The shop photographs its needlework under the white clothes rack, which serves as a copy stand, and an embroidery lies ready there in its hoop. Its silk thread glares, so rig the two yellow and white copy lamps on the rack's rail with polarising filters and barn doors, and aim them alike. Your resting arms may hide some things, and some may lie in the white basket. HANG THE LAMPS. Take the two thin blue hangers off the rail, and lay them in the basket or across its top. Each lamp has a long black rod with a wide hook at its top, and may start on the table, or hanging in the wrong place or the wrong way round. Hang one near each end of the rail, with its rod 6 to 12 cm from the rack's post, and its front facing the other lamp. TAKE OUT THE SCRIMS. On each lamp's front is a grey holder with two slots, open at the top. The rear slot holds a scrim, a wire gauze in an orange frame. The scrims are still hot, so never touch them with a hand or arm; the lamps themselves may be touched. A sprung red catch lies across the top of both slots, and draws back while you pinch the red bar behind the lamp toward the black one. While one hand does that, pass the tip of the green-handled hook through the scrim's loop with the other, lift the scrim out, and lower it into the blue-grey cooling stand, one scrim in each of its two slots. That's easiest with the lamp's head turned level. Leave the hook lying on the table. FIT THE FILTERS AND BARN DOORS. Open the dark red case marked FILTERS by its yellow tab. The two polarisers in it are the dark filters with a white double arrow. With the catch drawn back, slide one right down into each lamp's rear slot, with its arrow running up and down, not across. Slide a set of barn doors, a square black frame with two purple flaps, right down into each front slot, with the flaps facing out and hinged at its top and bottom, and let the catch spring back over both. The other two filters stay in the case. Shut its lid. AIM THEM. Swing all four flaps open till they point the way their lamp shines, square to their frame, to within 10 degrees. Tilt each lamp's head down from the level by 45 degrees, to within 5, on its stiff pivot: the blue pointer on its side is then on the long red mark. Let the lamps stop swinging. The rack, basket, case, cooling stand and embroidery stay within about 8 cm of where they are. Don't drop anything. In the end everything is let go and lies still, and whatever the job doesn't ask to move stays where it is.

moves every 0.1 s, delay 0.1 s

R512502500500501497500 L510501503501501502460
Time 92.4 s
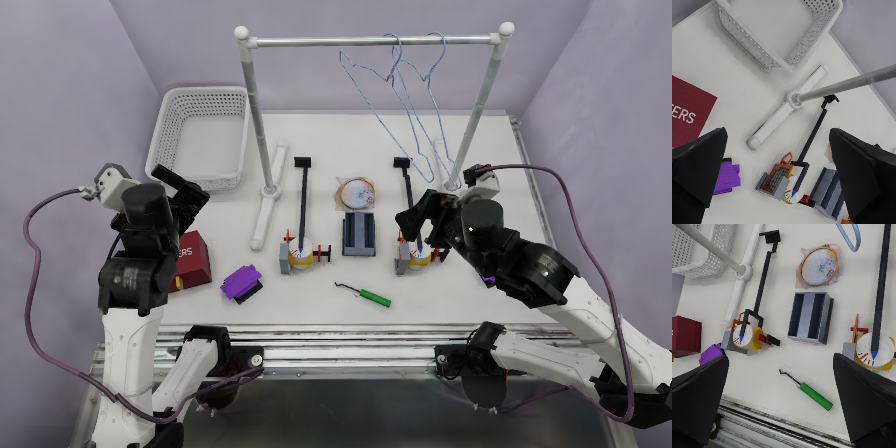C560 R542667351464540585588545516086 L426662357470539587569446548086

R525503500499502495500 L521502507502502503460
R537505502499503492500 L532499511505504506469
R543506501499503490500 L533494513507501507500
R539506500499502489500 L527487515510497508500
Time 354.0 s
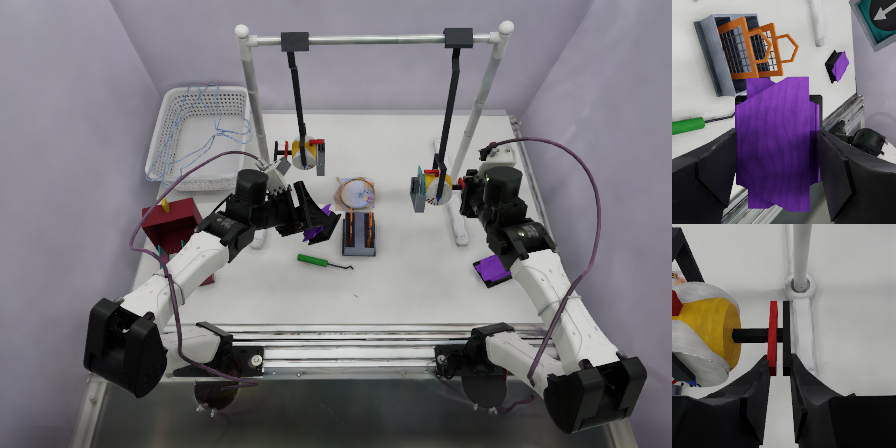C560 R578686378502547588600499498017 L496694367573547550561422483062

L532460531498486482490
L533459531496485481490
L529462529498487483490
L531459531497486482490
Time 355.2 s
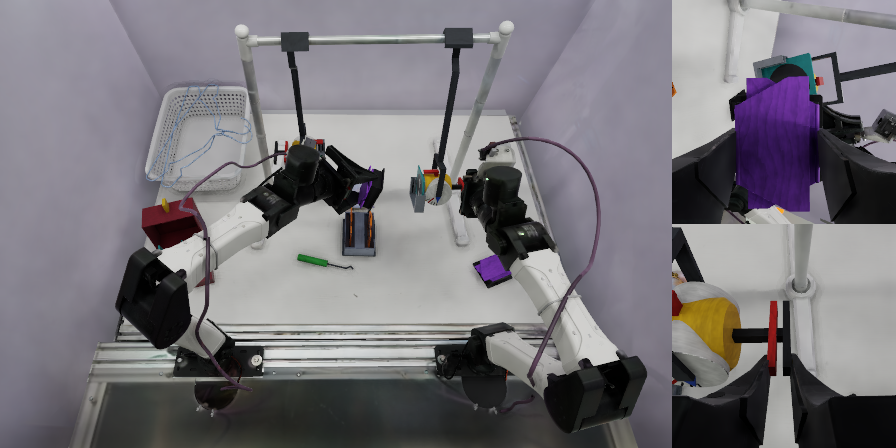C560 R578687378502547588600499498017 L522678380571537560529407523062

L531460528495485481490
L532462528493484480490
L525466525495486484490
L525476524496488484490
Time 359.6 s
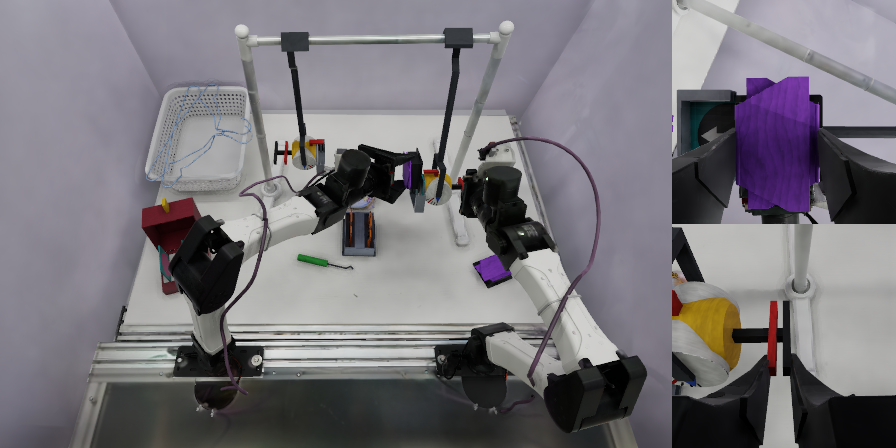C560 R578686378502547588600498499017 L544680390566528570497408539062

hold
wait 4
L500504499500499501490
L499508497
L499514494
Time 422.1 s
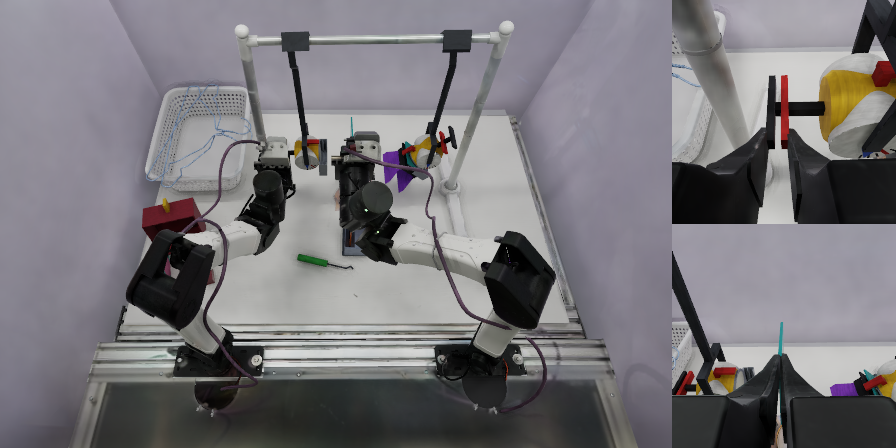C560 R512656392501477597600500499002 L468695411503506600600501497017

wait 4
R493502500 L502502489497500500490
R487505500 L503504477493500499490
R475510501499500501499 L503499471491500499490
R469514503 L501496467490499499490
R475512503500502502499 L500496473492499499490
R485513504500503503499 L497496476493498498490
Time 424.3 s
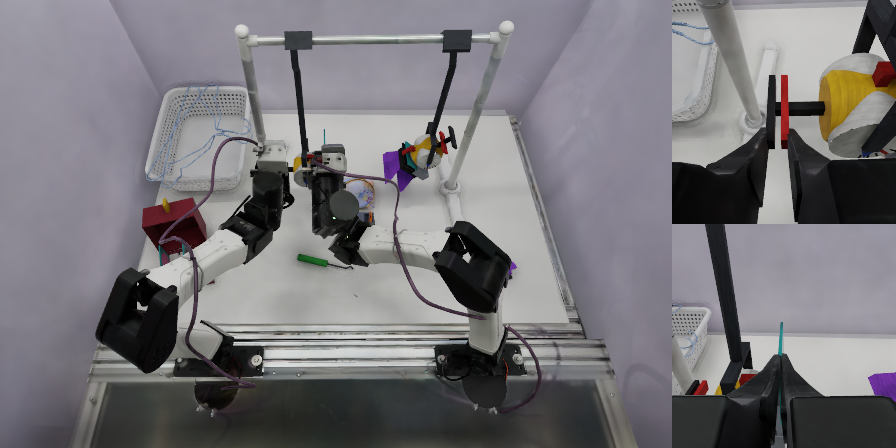C560 R497668395498478597600499502002 L468693397504525597600501496017

R503499503501503503499 L497500493
R503499503500503503499 L498499493
R503500503500503502499 L499500493
R503501502500503502499 L498500494
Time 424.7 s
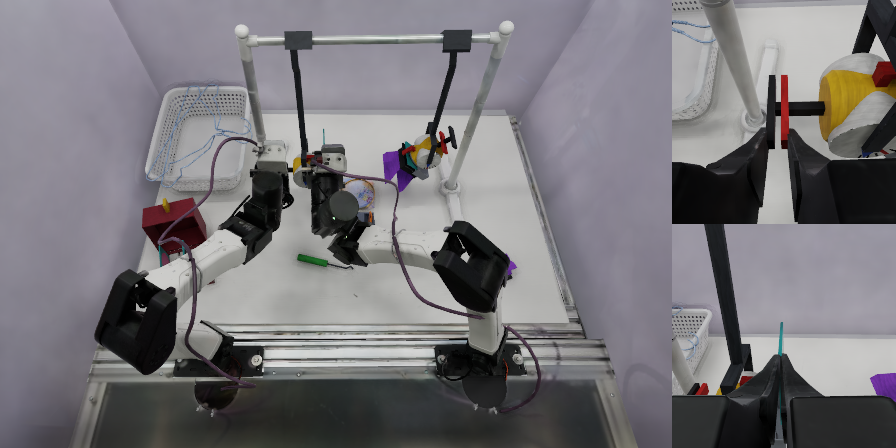C560 R497668395499477597600501502002 L468693396504526596600501496017

R504502502 L498500496
R503502501 L499500498
R503500501
hold
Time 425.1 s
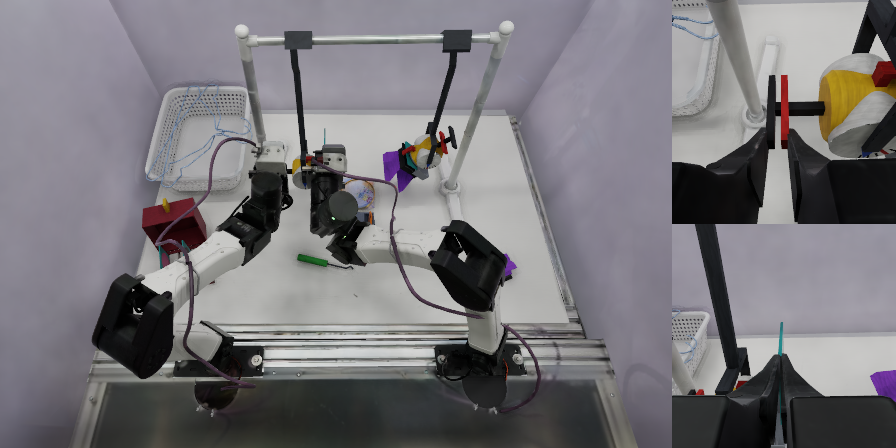C560 R497668395501477597600503500002 L467693395504527596600501496017

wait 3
R496501497
R492503495
R491504493500499499499
R489505492
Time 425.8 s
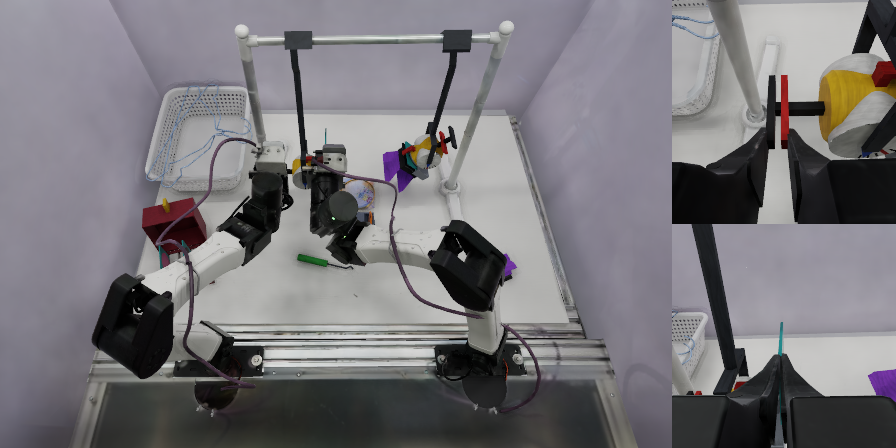C560 R497668396502477597600502499002 L467693395503527596600501496017

R488505491
R490506494
R492507498
R494507500501499501499
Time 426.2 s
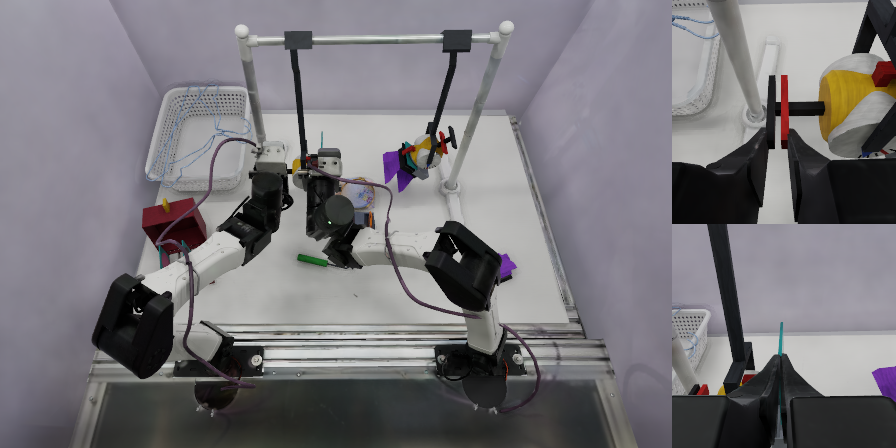C560 R495670394501477597600501499002 L467693395503527596600501496017

R495505500
R496502499
R496500499
R497499498
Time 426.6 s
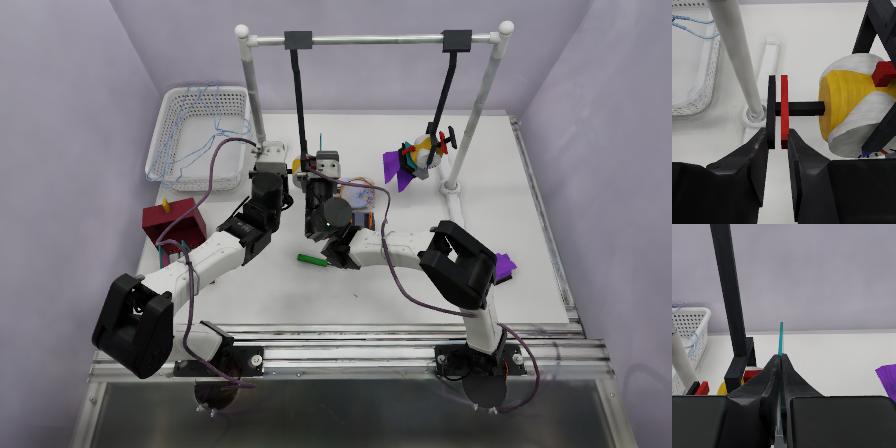C560 R495671395501477597600502499002 L467693395503527596600501496017

R497500498
R497501499
R497501499
R497502499
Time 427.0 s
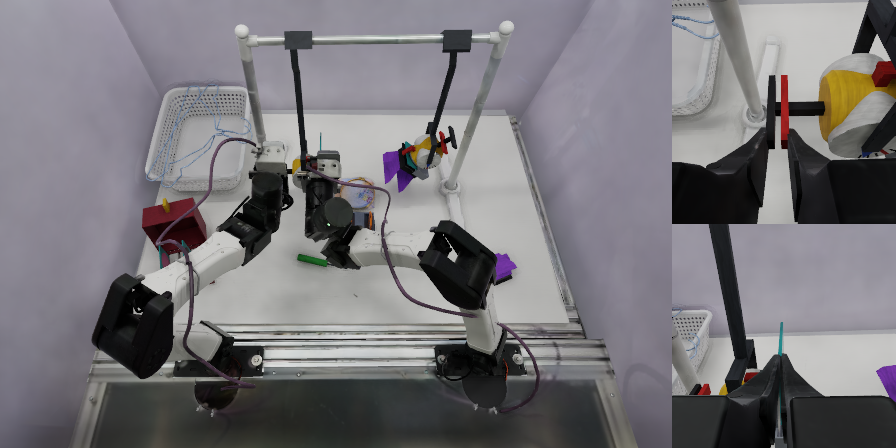C560 R495671395501476597600503499002 L467693395503527596600501496017

R497500499
R497500498
R498499499
R498500499
hold
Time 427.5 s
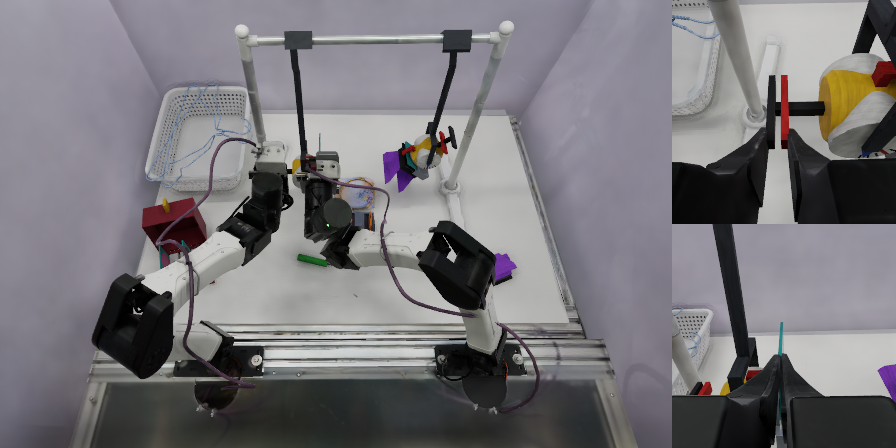C560 R494671394501476597600503500002 L467693395503527596600501496017

hold
R500508499500499499499
R500517498499499498499
R500523496
R500528495
R501525496
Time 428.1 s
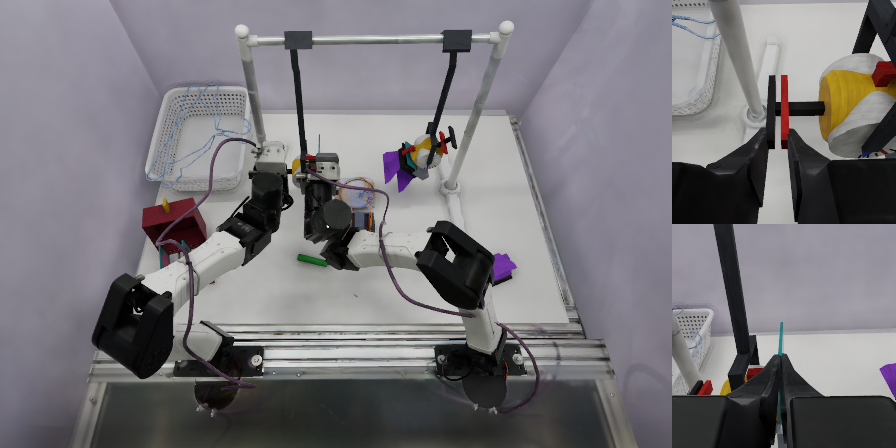C560 R494674394500476597600503500002 L467693395503527596600501497017

R502523496
R503520496
R504520496
R503522496
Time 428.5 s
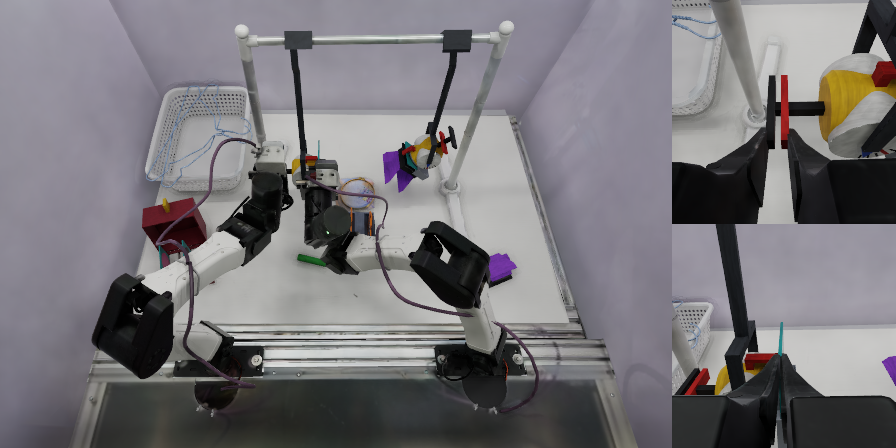C560 R494677393500476597600503501002 L467693395503527596600501497017

R503519497
R503519497500500499499
R502520497
R501521496500500499499
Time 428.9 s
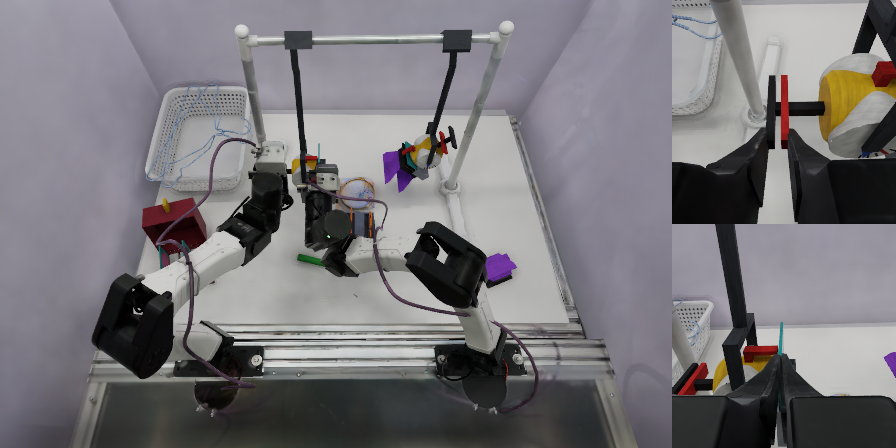C560 R494679393500475597600504501002 L467693395502526596600501497017

R501520497
R502517497
R503516498498500498499
R503515498497500498499
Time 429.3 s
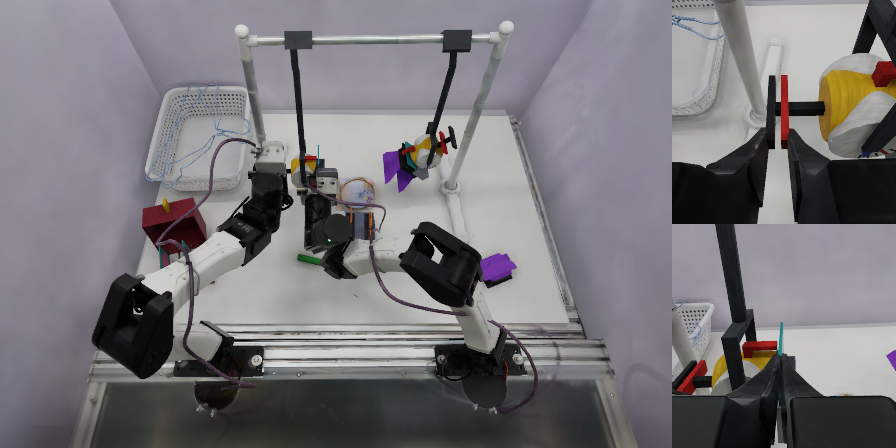C560 R493680393501474596600504501002 L467693395502526596600502498017

R503515498497500498499
R502513498
R502508500
R502504501
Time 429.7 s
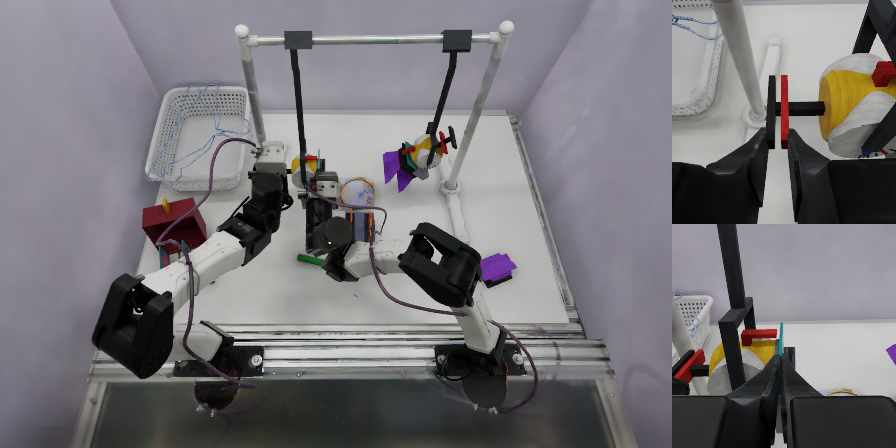C560 R494683392499475597600503501002 L467693395502526596600501497017

R502503501
R502503501
R502503501
R502503501
R502503501
R501503501
R501502501
R501502501
R501502501
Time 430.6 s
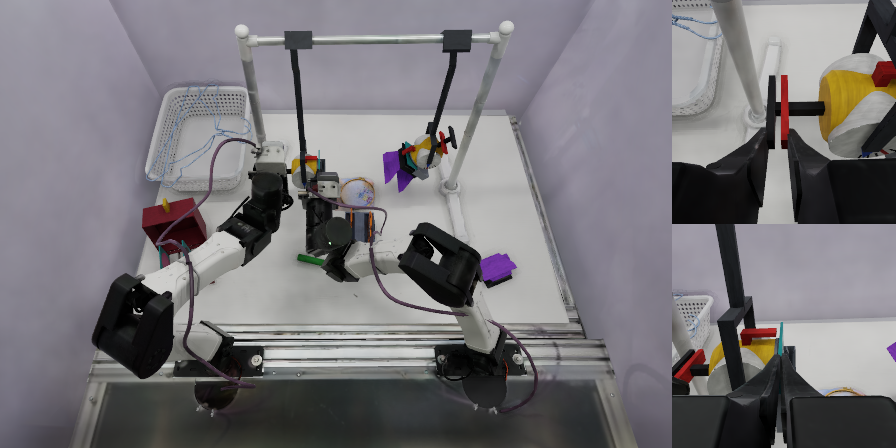C560 R494683392500475597600504501002 L467693395502526596600501497017

R501502500
R501502500500500498516
R501502501500500498516
R501502501500500498514
R499494501
R498494500
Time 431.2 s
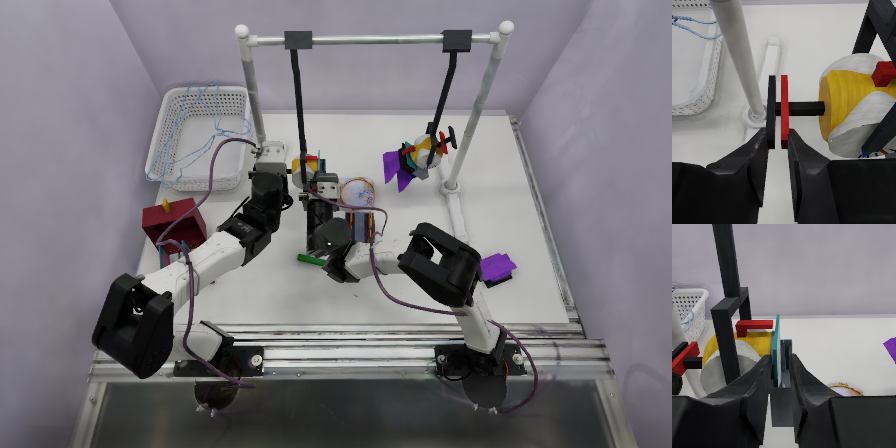C560 R494685392500477597600501500017 L467693395503526596600501497017

R499494500
R499494500
R500487491502499502500
R501480481502499503500
R505474469502500503500
R509468457502500504500
R511465461503500505500
R527469470499504509540
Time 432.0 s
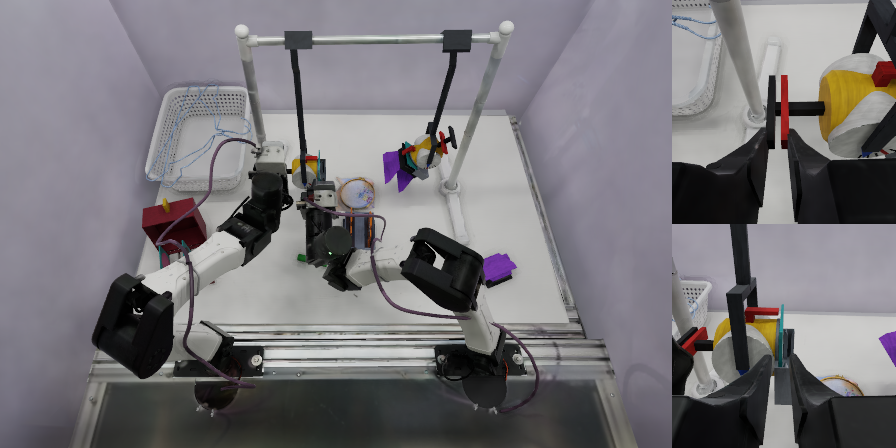C560 R493683383497478597600498503017 L467693395503526596600501497017

R542480480495507510540
R544489485493508509540
R545495490492510510530
R545501496491511510525
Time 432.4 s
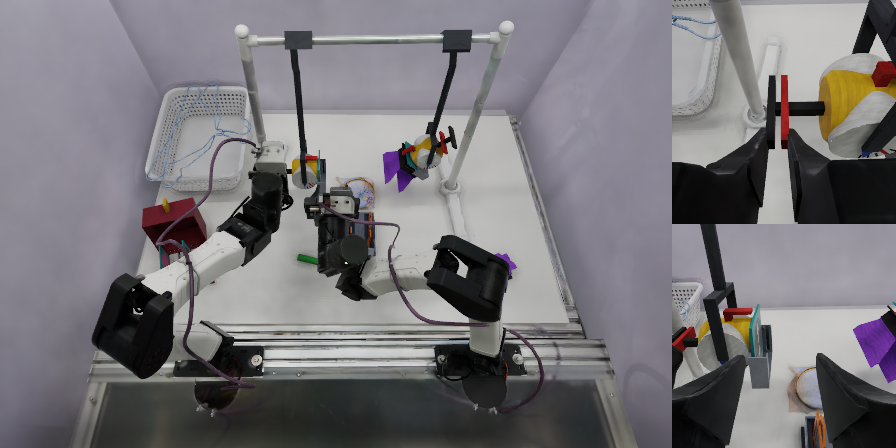C560 R504680378504482598600503497072 L467693395503526596600501497017

R549510500489513509513
R542508501491511508500
R544508499492512509500
R543511495491512509500
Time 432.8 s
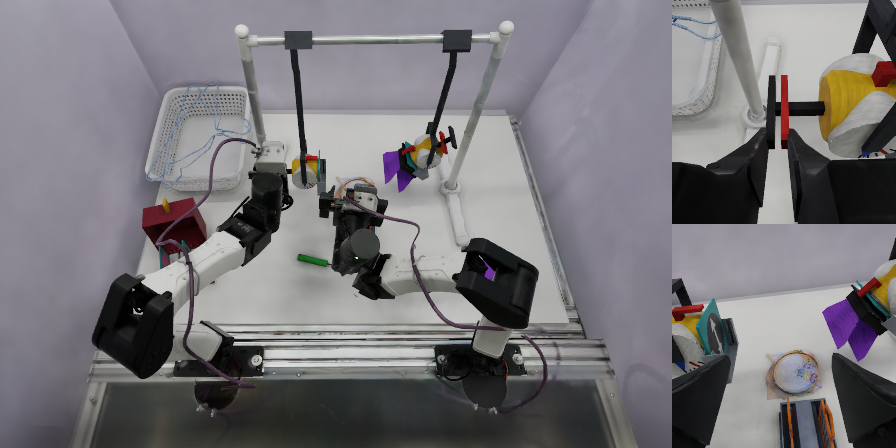C560 R516682379515491598599508486084 L467693395503526596600501497017

R548516492490514508500
R538510493493511507500
R540510494493513507500
R544514496492514507500
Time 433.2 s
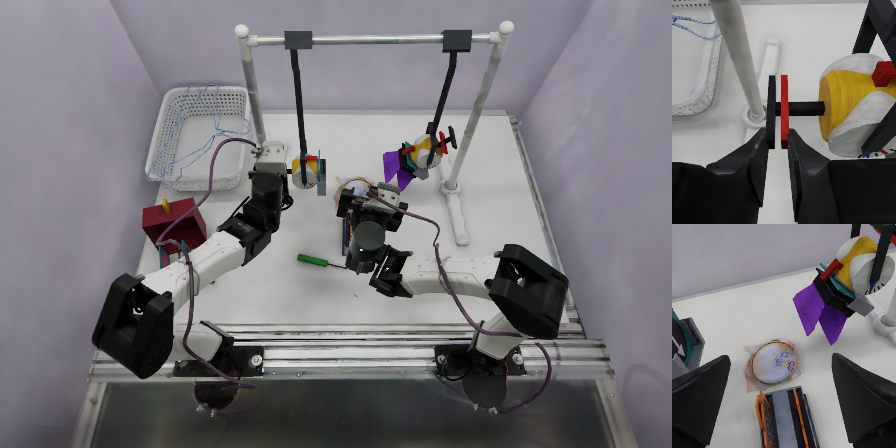C560 R526685377523500597596513477084 L467693395503526596600501497017

R547515496491515507500
R550514497491516507500
R549514497491516507500
R547515497491516507500
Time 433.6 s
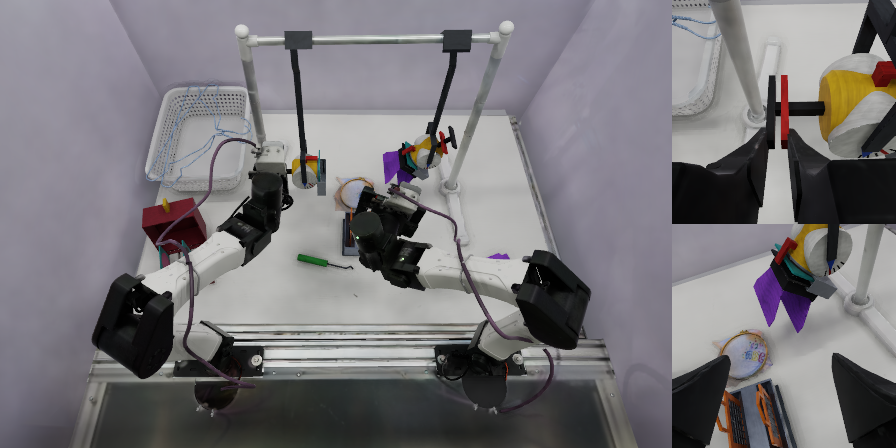C560 R539692377536512593592513463084 L467693395503526596600501497017

R549516494492516507500
R549514492493515507500
R548511490494515507500
R546509488495515507500
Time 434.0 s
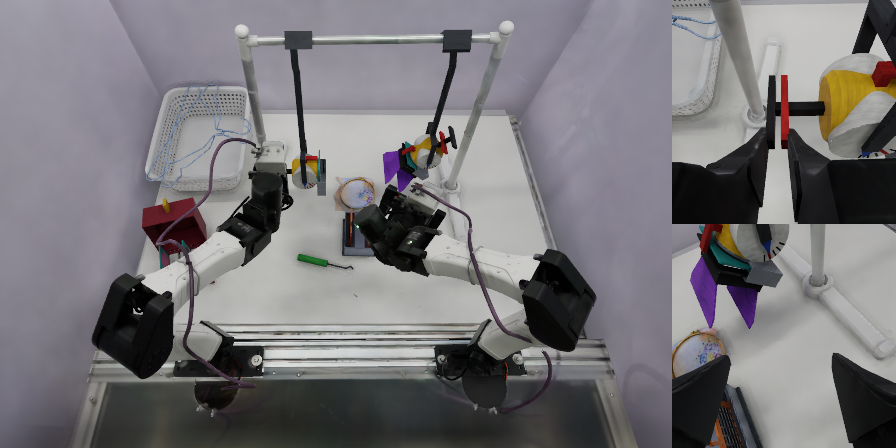C560 R553700376549523584585510448084 L467693395503526596600501497017

R545510485495515507500
R543510484495515506500
R534506486497512505500
R535506484497513504500
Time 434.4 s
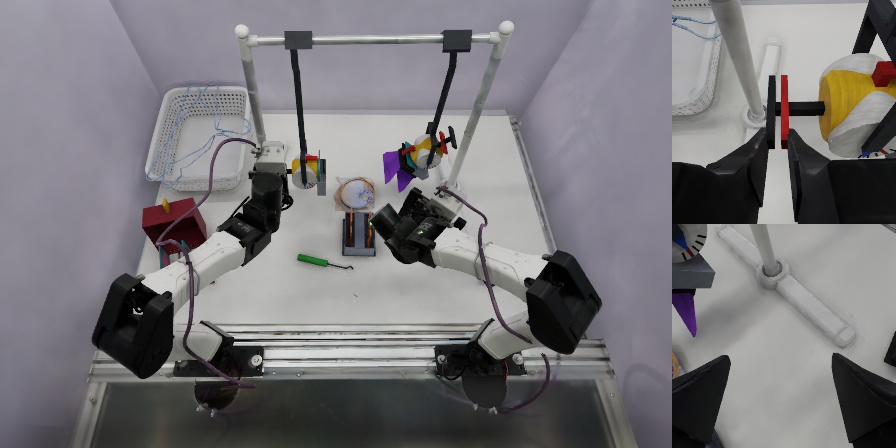C560 R566705373560532574575509435084 L467693395503526596600501497017

R537508481497514504500
R541510478496515504500
R544512474496516504500
R544514470495516504500
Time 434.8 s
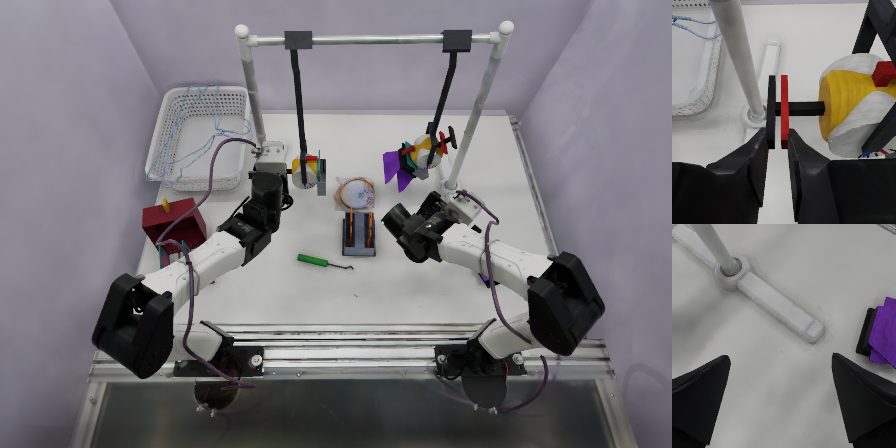C560 R576709368567539563565508425084 L467693395503526596600501497017

R540513470495516504500
R537514468495516503500
R536514466495516503500
R535515464495516503500
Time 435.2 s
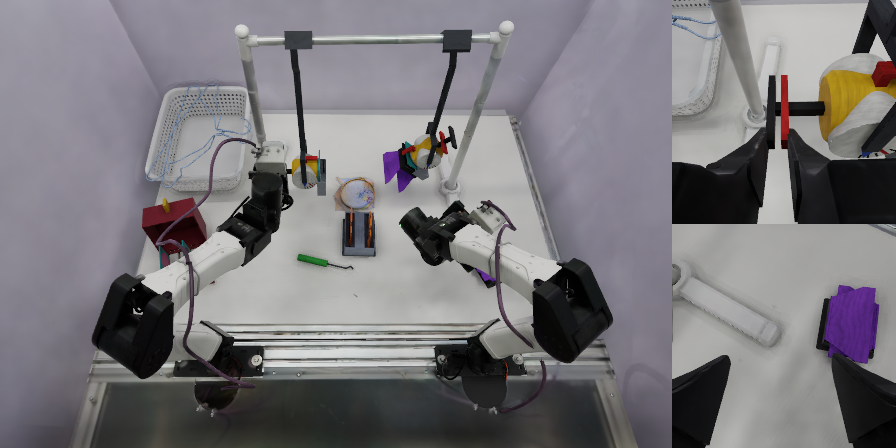C560 R587715360574546548552506415084 L467693395503526596600501497017

R533515468496514503500
R529513474497512502500
R524512479498509501500
R519510484499507501500
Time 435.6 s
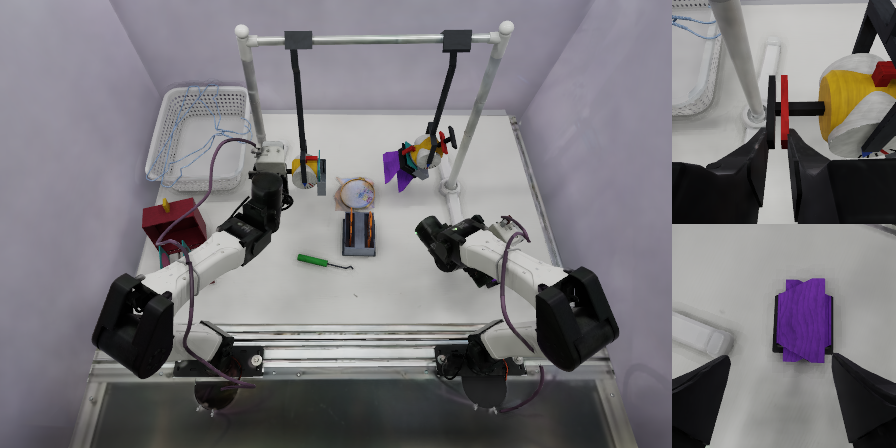C560 R596720351578552535539503408084 L467693395503526596600501497017

R514506490500505500500
R511505497
R508505502502500498500
R508506503501499497500
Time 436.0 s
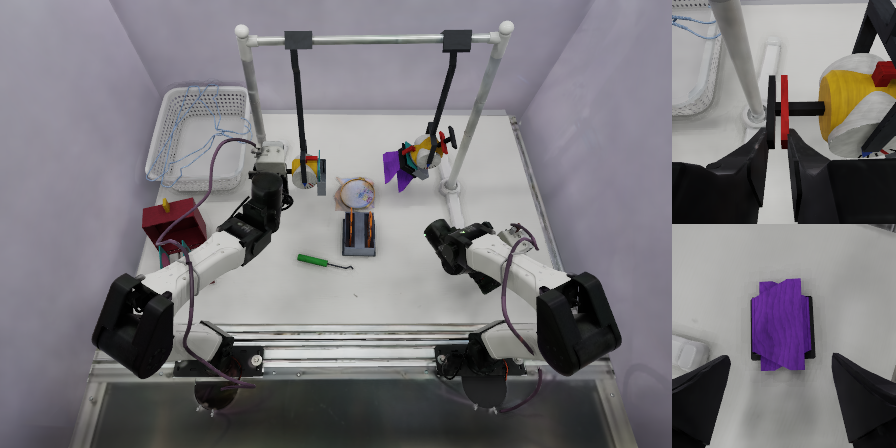C560 R599723349579553530534503406084 L467693395503526596600501497017

R507505504501498497500
R507503505501497496500
R508503505501497496500
R507502504501497496500
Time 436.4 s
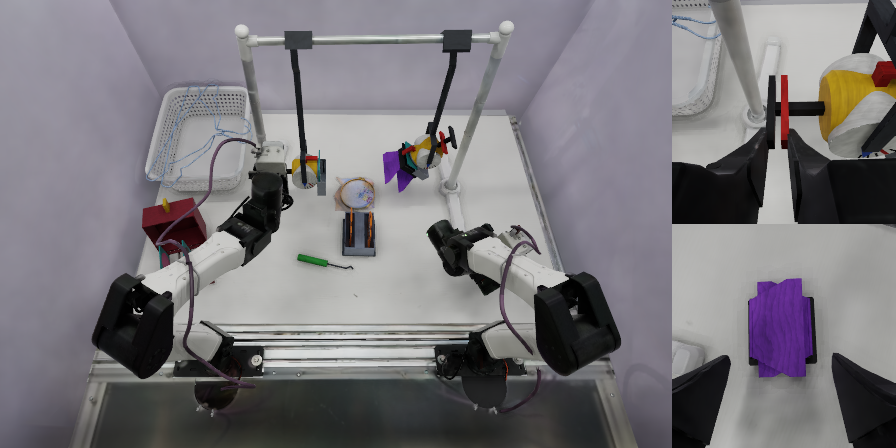C560 R600726349579553531535502406084 L467693395503526596600501497017

R506499504502498496500
R504496503502498496500
R504494503502499496500
R505494501502499496500
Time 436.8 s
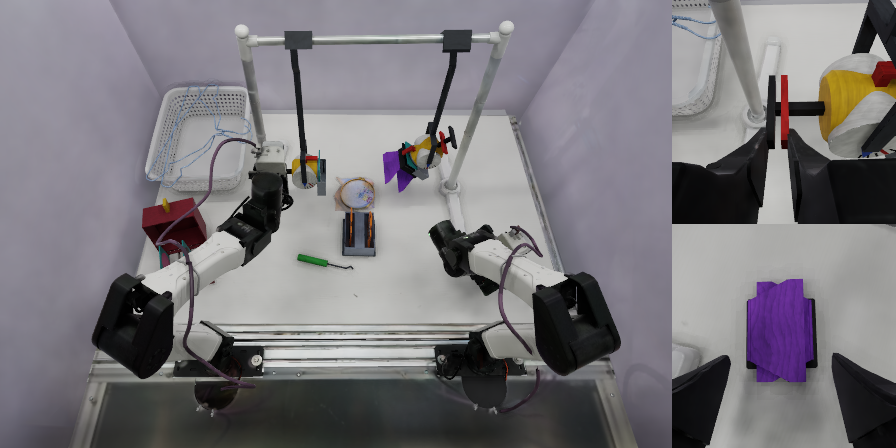C560 R601727350579554531536501407084 L467693395503526596600501497017

R505494501502500496500
R505494501502499496500
R505494500501500496500
R505494500501500496500
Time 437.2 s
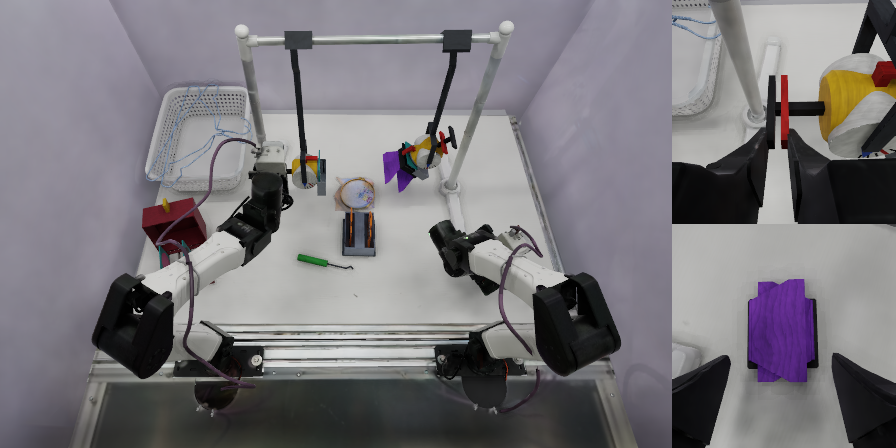C560 R601727350579553532537502407084 L467693395503526596600501497017

R504495501501500496500
R503497501
R502498500
hold
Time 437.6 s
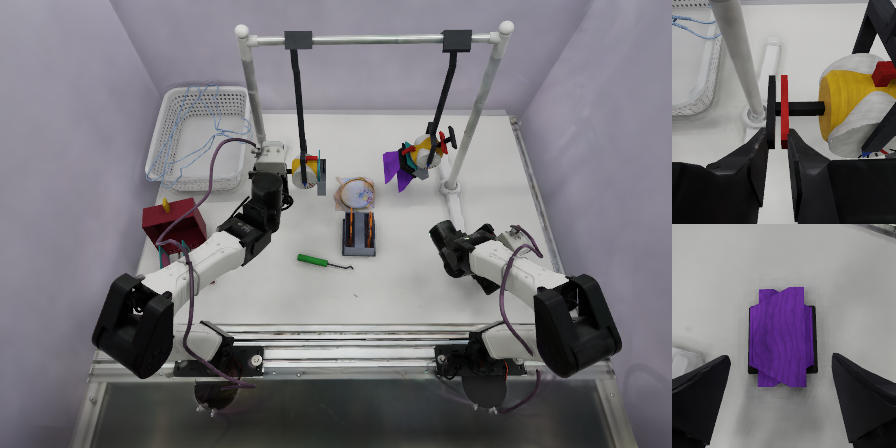C560 R602726350580550532537502407084 L467693395503526596600501497017

hold
hold
hold
R504508501
R508515502498500500500
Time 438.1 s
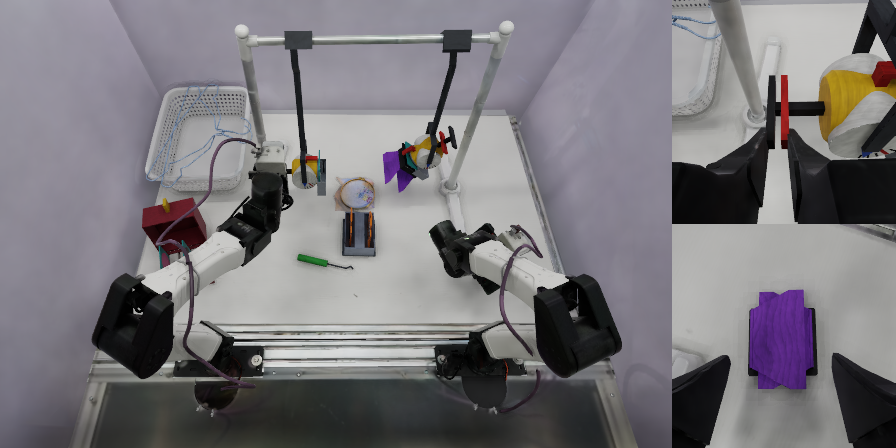C560 R602726350580550532537501407084 L467693395503526596600501497017

R511520503
R510519507
R507517510
R504515511
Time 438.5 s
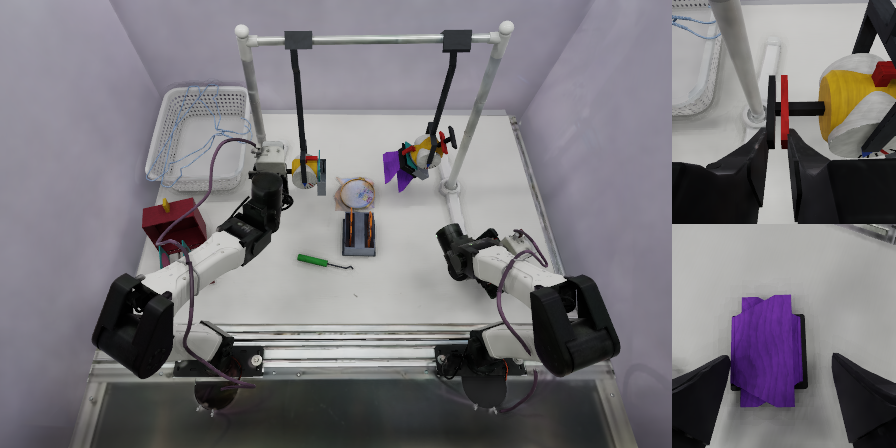C560 R607731349582549530535499406084 L467693395503526596600501497017

R502513510
R501511510
R501510510501499502500
R501510510502499503500
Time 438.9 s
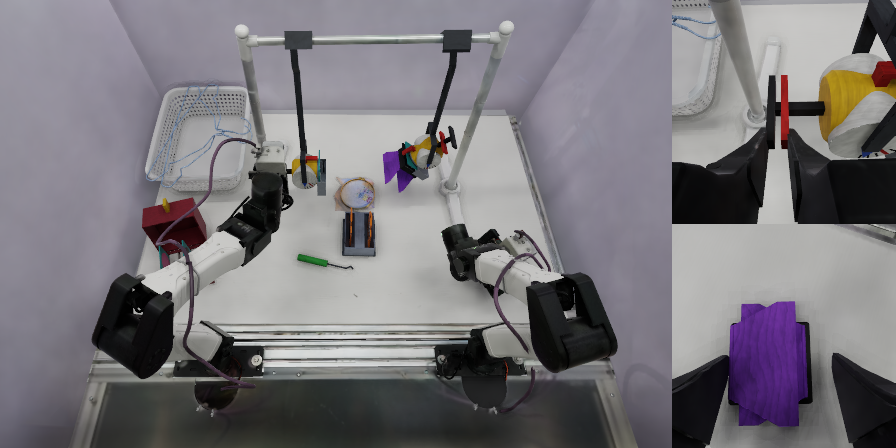C560 R609734351582548530535499406084 L467693395503526596600501497017

R501510509502499503500
R501509508502498503500
R498507508502498503500
R496506507501498503500
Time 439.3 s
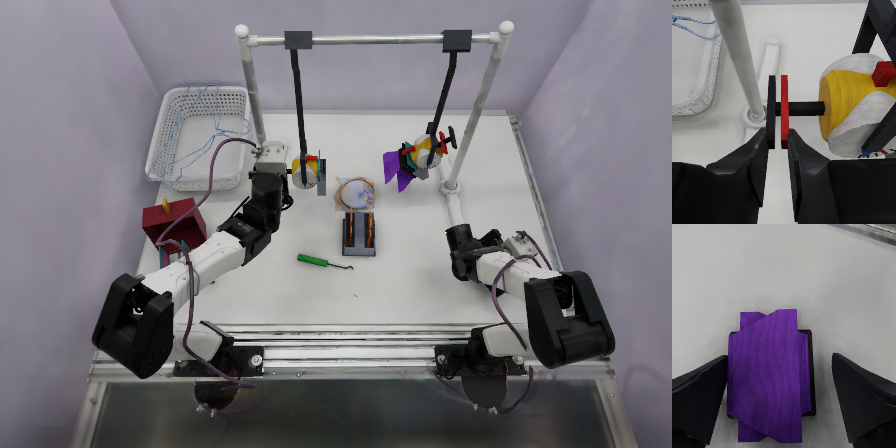C560 R611735351583548530535500406084 L467693395503526596600501497017

R495505507501498504500
R495505505500498504500
R495505504500498504500
R495505504500498504500
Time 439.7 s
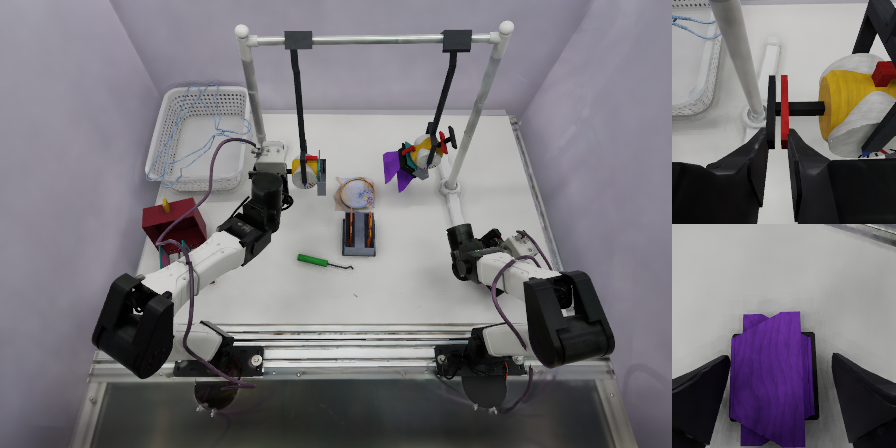C560 R611735352582547531535500406084 L467693395503526596600501497017

R495505503500499504500
R496505502500499503500
R497504501
R499502501
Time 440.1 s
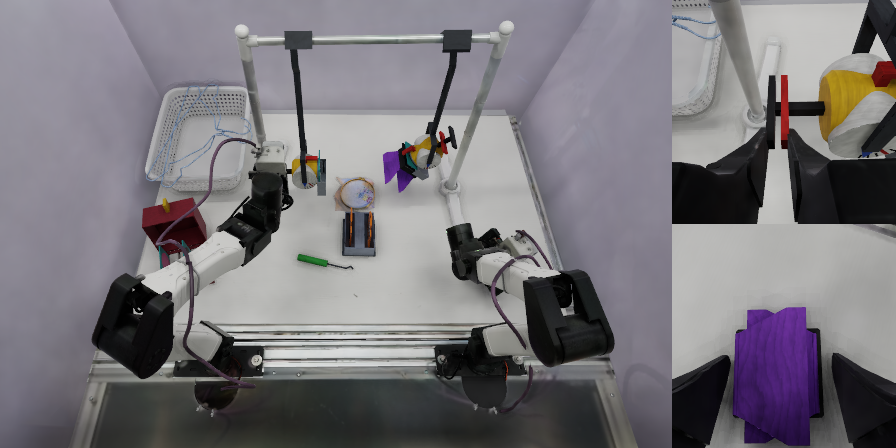C560 R610736353581550532536501407084 L467693395503526596600501497017

hold
hold
hold
hold
